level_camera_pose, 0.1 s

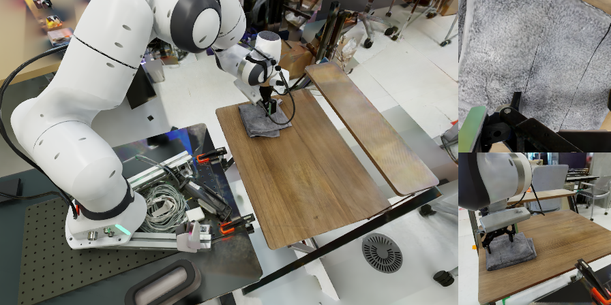R 134 812 783, 2 100 1, -55 0 84, 88. Camera 833, 0 82 57, 100 0 0
R534703446502600501445500584088

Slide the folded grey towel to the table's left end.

R532687441500600500445500584088
